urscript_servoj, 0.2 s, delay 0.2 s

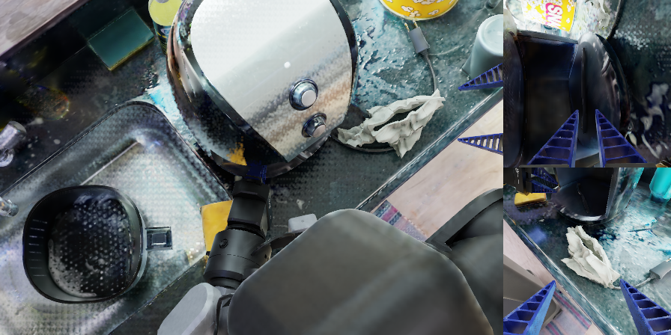R joints 12 -121 76 -100 -44 -73 -81, 149 -437 107, 58 58 -57, 71 -70 0, 86. L joints -25 29 -65 -125 -14 44 129, 298 -140 73, 52 -77 -37, -36 20 -91, 24. Camera 138 17 1013, 17 -14 -98, -63 -77 0
servoj([0.2138, -2.1042, 1.3226, -1.7435, -0.7757, -1.2711, -1.4214]) # right
rq_move(42) # right
servoj([-0.4378, 0.5063, -1.1385, -2.1806, -0.2432, 0.7599, 2.2592]) # left
rq_move(195) # left

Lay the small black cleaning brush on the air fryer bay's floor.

servoj([-0.4610, 0.6781, -1.1455, -2.3011, -0.1442, 0.7174, 2.2527]) # left
rq_move(193) # left
